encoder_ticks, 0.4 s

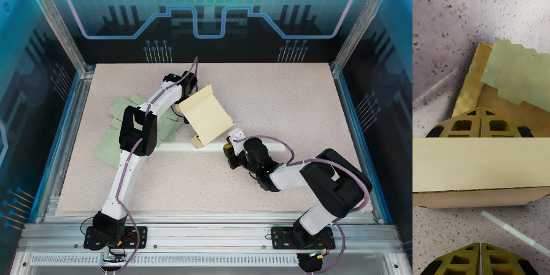R joints 37 92 24 39 1 0, 310 -67 58, 70 54 -48, 61 -79 0, 0. L joints -23 148 130 -71 44 -3, 413 3 37, -27 -63 -73, -25 -68 69, 0. Camera -167 7 946, 50 0 -86, 0 -100 0
2472,3096,2325,2495,2054,2050,0,1787,3738,3529,1246,2546,2014,0

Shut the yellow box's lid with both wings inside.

2473,3120,2362,2525,2047,2040,0,1787,3738,3529,1246,2546,2014,0
